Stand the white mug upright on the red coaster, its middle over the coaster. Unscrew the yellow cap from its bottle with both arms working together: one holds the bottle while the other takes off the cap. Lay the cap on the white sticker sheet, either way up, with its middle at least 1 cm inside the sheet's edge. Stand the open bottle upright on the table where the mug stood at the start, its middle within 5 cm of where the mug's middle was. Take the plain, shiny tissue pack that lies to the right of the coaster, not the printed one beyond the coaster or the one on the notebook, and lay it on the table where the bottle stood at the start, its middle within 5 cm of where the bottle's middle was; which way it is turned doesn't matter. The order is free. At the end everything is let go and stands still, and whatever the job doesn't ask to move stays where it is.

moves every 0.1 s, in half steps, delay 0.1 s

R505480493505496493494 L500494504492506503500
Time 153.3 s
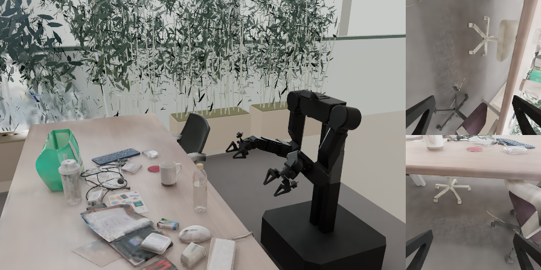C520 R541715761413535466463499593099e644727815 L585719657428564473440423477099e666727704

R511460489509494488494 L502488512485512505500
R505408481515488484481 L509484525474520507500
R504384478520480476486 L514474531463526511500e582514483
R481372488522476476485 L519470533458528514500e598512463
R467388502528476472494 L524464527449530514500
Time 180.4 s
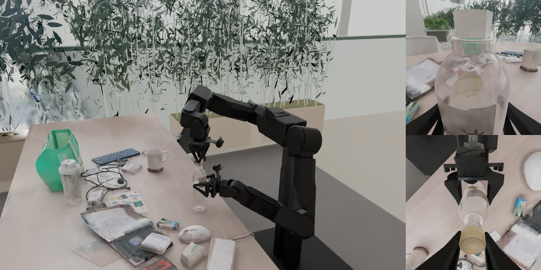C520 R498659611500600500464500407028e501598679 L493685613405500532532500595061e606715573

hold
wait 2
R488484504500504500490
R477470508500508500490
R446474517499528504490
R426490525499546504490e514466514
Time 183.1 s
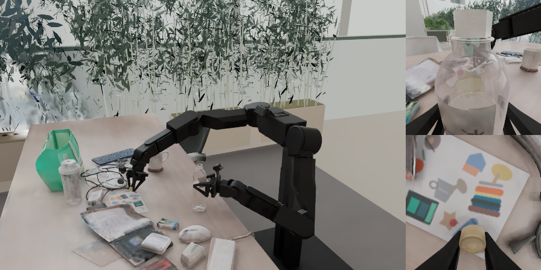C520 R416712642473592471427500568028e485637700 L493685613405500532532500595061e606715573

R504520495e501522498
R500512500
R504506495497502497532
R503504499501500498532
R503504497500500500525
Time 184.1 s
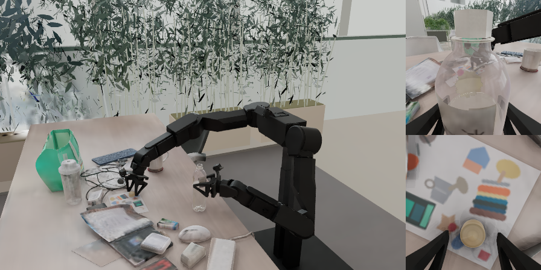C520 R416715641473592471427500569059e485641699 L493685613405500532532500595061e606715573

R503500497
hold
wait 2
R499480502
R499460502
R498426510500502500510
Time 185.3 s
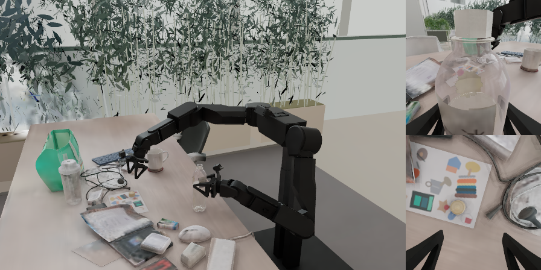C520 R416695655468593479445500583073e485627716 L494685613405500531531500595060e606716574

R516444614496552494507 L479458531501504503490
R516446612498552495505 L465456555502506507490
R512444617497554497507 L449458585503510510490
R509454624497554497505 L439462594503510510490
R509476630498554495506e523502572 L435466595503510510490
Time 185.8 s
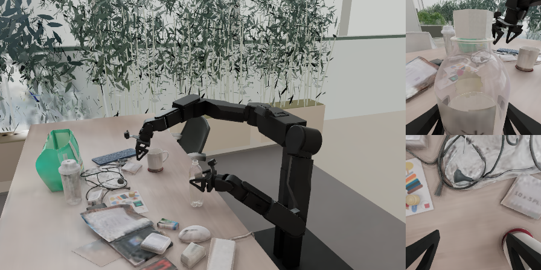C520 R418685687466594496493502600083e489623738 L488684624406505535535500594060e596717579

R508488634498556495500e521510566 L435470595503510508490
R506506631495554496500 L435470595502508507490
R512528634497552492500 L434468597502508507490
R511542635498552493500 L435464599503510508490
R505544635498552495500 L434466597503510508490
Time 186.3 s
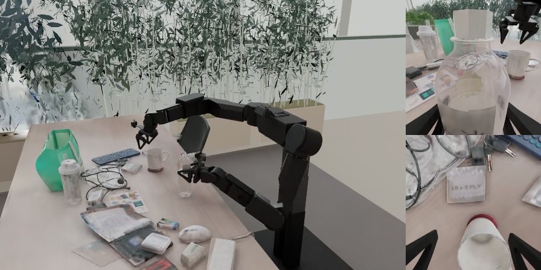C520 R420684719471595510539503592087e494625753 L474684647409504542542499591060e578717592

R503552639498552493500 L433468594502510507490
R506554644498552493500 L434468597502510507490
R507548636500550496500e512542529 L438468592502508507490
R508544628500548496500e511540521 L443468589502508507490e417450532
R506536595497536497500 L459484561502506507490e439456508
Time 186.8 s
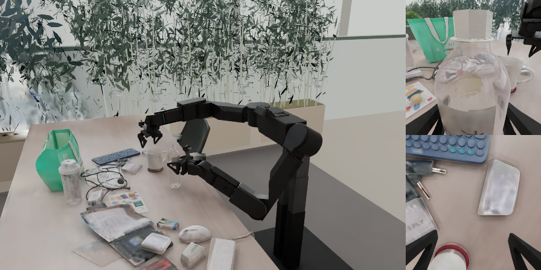C520 R422696750480596520572500569087e497632760 L460684668412503548548498588060e562713604

R505524571497528497500 L475500537497506507490
R503508542496516499500 L487506512
R502504522498510499500 L492506510
R501502509 L495506509e488488493
R502502507 L495506509e488488493
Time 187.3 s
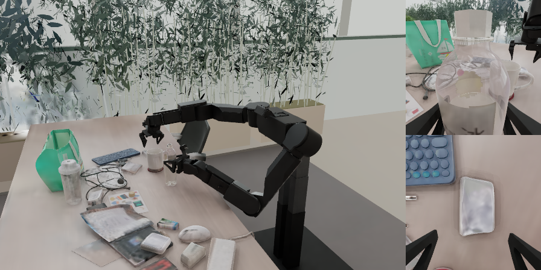C520 R422700761485596521581500558087e498636762 L456685675414500550550499586061e556708605

R502502505 L496504509498502499540
R502502505 L493504497498500499540
R500502504 L493502495498500499530
R500502504 L493498495497500501510
L495494496
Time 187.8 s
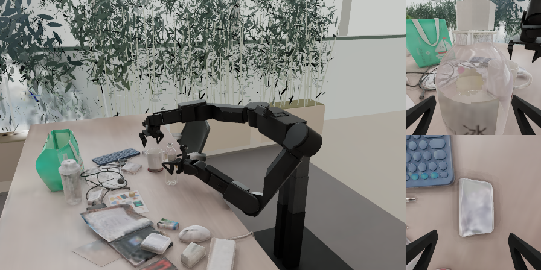C520 R423700762485597521582500557087e497636762 L456686676414500551551499586098e555708604

L495496496
L497498497
hold
hold
hold
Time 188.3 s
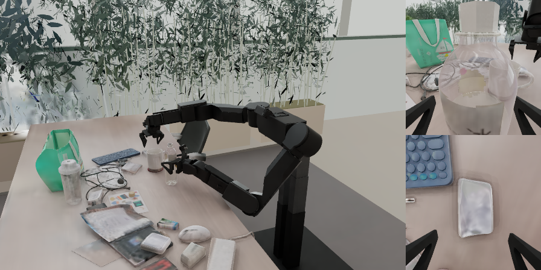C520 R423700762485597521582500557087e497636762 L456686676414500551551500586098e555707603

hold
R496514505500496500505 L517500489
R494528510500494500505 L537498478
R493550519500494500507 L563496464
R488560521500494500505 L583494464
R490558513 L598494457506500500500e574532447
R493546508 L603488450506500502500e581526441
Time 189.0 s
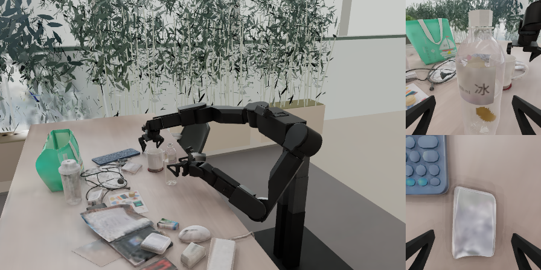C520 R421710766484596521579500561095e497641761 L466687668413502550550501587098e563711596

R493534502 L618484445503504503500
R495528502 L625486439506504502500
R496516499 L627482427506502502500
R498504495 L625480422
R496498494 L626476424505500504500
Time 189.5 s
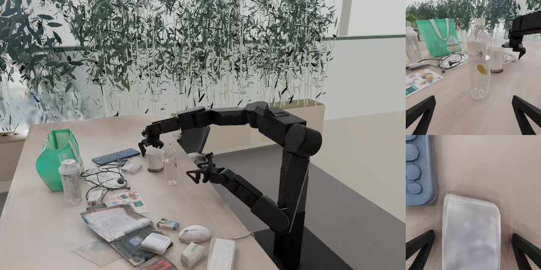C520 R420717768484597521580500560095e496645758 L491687651414502551551501586098e586714578

R496498494 L628480425
R497498492500498500460 L626480424
R497498492500498500460 L626482424
R496498494500498500463 L625482426
R497498497500500500483 L624484428
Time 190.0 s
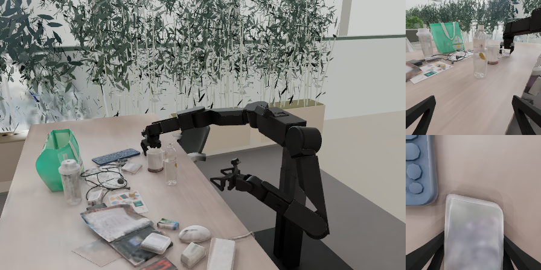C520 R420717768484597521579500561061e496645758 L519685631414500550550500586098e618703559

R500498500500500500486 L616486433
R500498500500500500486 L607488439
R503482497500500500486 L581490458
R505466493 L559494476e557416481
R503444486 L528490494e532470502
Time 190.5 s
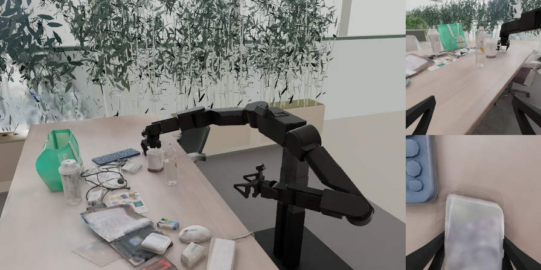C520 R420717766485597520580499560060e495644758 L542684615414501550550501586098e645675545

R507428494 L514492503
R507438494 L506490507
R505454493 L506490507
R503478497 L506490507
R502488501 L508490507
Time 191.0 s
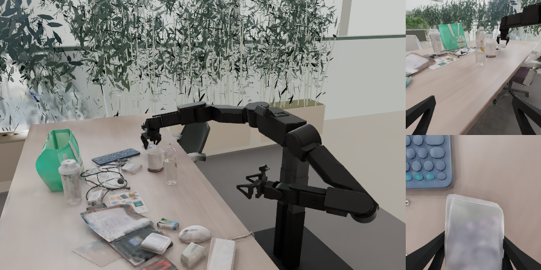C520 R421705763485597520580500561060e497638761 L544684614413501550550501587098e648672545

R502494507e505506509 L506494507
R502494507e505506509 L505496504
hold
R506506502
R502502505
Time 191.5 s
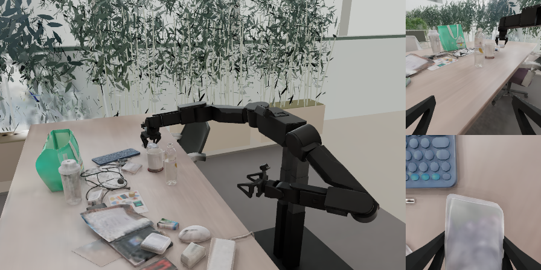C520 R421703763484597520579501561060e497638762 L545683614414500550550500586098e649672545

R503500503
hold
hold
hold
hold
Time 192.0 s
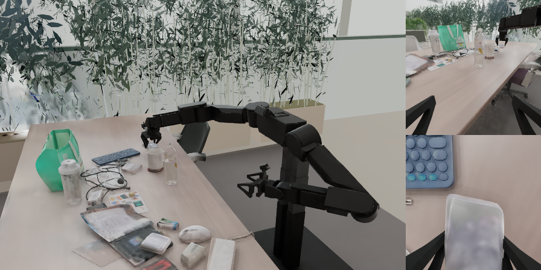C520 R421703763484597520579500561060e498638762 L545683615414500550550500586098e649672545

hold
R502476494
R506454490
R514422480499494502490
R524402473499488502490
R558420456498464499490
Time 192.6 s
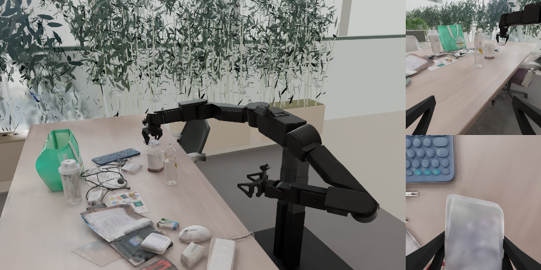C520 R424694761486597519579499561060e500634766 L545683615414500550550500586098e649672545

R590446441498444495490
R617472432497430492490
R623480424497424492490
R622484415497424492490
R619486409497428492490
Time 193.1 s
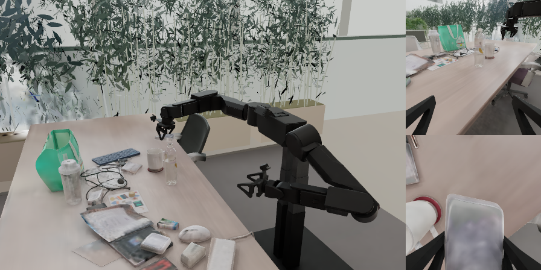C520 R448684748484598508540499591060e514626781 L545683614414500550550500586098e649672545

R612492402498432495490
R603494396498436495490
R596498387500442496490
R589498382501448498490
R585500372501446498490e446478451
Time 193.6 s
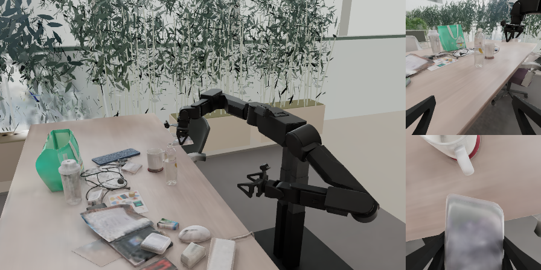C520 R473683725487599499490500600060e519625785 L545683615414500551551500586098e649672545

R585502370500446496490e437474437
R581502379503450497490
R581504379501450496490
R574508372501452498490
R563512370500458500490
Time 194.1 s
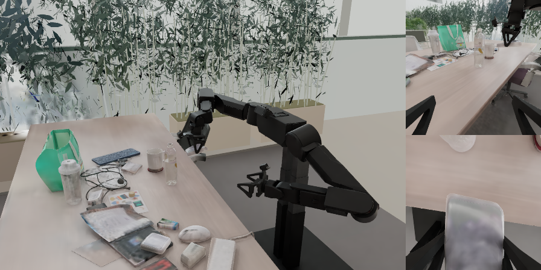C520 R491683695490599495452500588060e504621768 L545683615414500551551500586098e648672545

R549520363498462499490
R537524362497468501490
R516530365497480501490
R496530361494488504490
R483532361493492506490
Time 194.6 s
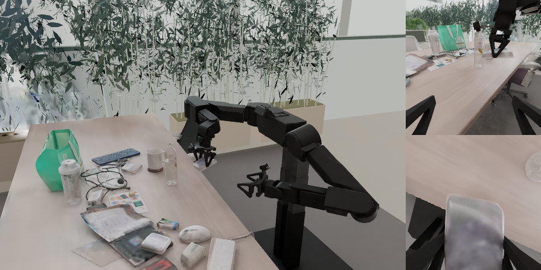C520 R501689663490599490429500571060e488626735 L545683615414500551551500586098e648672545

R481534362494494504490
R481534362494494504490
R478536363495494507490
R479536365495494507490
R480540370496496505490
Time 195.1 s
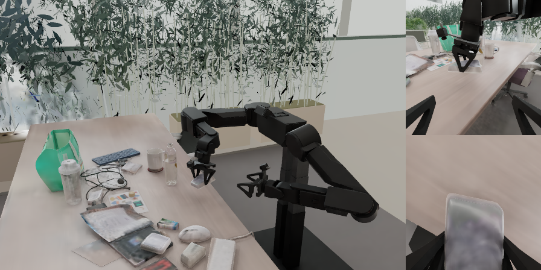C520 R499696628486597481423501564060e485633706 L545683615414500551551500586098e648672545

R481556411499500504490
R483570444
R488576480
R490574494
R496552499e504544495
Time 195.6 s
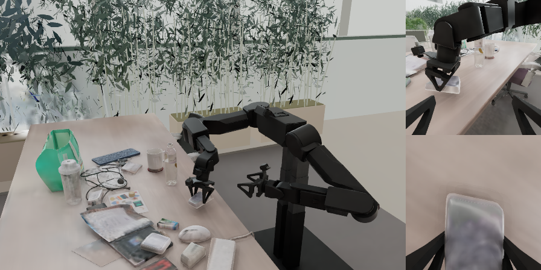C520 R497710612485597479422501562060e487643690 L545683614414500550550500586098e649672545

R496538499e503534497
R501520496
R496504494
R496500494499500502531
R496498494499500502531
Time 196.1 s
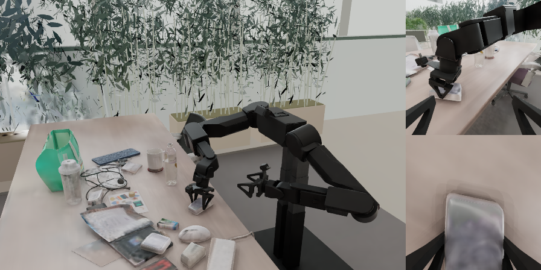C520 R497717612485597480422501562063e488649690 L545683614414500550550500586098e649672545

R498498495499500502524
R498500495500500500505
R498500495
hold
hold
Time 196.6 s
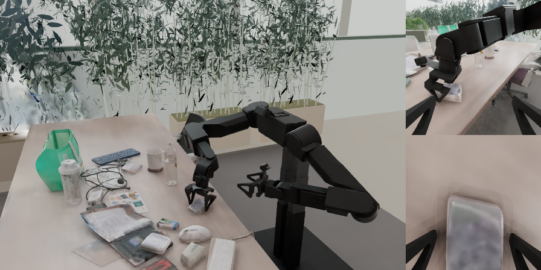C520 R496717612485597480422501562089e488649690 L545683614414500550550500586098e649672545

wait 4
R504476506
R509454510
R518420515
R524400520
R536394529
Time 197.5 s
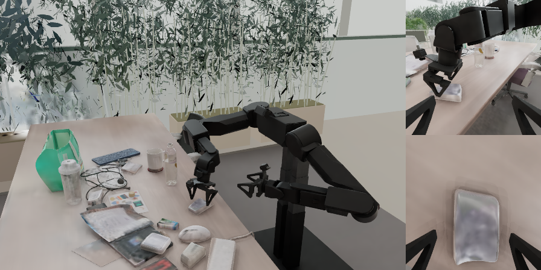C520 R498708613485597481422500563089e488643690 L545683614414500550550500586098e649672545

R547398534
R545420526497494501500
R534442522497494501500
R519474518
R506488511
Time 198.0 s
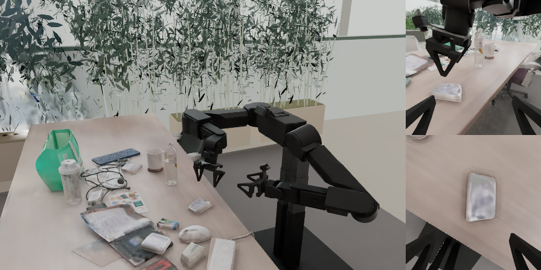C520 R506689618484597479422500562089e487631693 L545683614414500550550500586098e649672545

R501496509
R501496509
R502496507
R502496507
R500496504
R499498504
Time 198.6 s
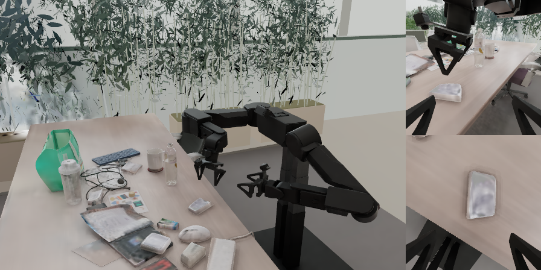C520 R507688619484597479421500562089e487630693 L545683614414500550550500586098e649672545

hold
hold
hold
hold
hold
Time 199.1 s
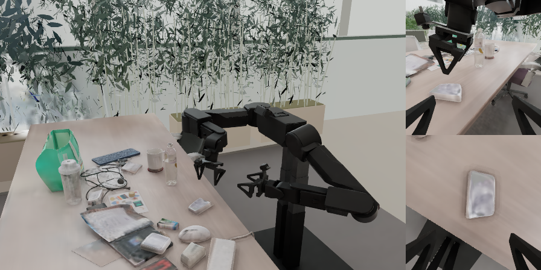C520 R506688619484597479421501562089e487630694 L545683614414500550550500586098e649672545

hold
hold
hold
hold
hold
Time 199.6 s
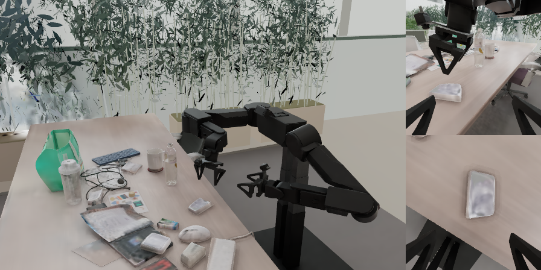C520 R506688619484597479421501562089e487630694 L545683614414500550550500586098e649672545

hold
hold
hold
hold
hold
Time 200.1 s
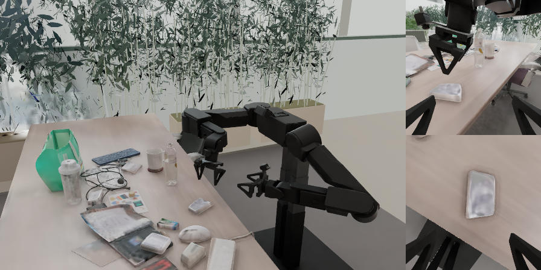C520 R506688619484597479421501562089e487630694 L545683614414500550550500586098e649672545

done
